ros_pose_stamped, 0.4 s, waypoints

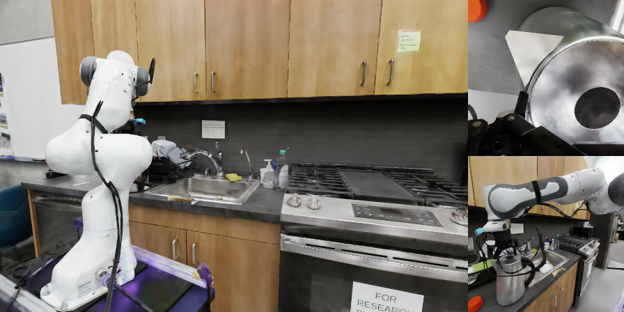R 473 489 347, 2 -10 -99, 36 -93 10, 89. Camera -374 -591 501, 88 45 -14, 46 -89 0
pose: {position: {x: 0.4727, y: 0.4886, z: 0.3472}, orientation: {x: 0.982, y: 0.182, z: 0.002, w: 0.052}}
gripper: {position: 0.0891}

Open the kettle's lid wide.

pose: {position: {x: 0.4776, y: 0.4738, z: 0.3433}, orientation: {x: 0.980, y: 0.192, z: 0.011, w: 0.050}}
